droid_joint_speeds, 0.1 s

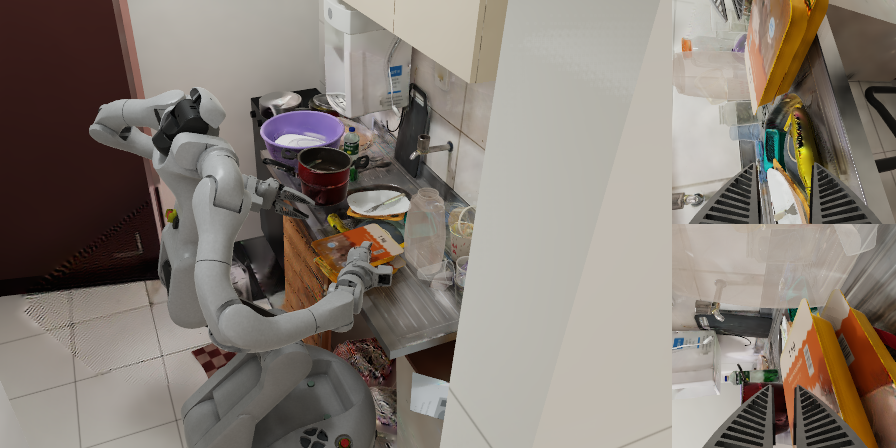R joints -102 -48 8 -115 126 -42 -1, 419 -88 121, 54 80 -24, -13 -20 -97, 19. L joints 149 42 -22 -140 60 -4 5, 332 205 102, 84 -40 -37, -33 17 -93, 48. Camera -221 -1446 1234, 30 77 -56, 93 -37 0

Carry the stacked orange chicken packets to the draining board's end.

[0.11, -0.09, -0.01, 0.32, -0.18, -0.27, 0.36, 0.83, -0.09, 0.09, 0.05, 0.11, 0.04, -0.07, 0.08, 0.58]
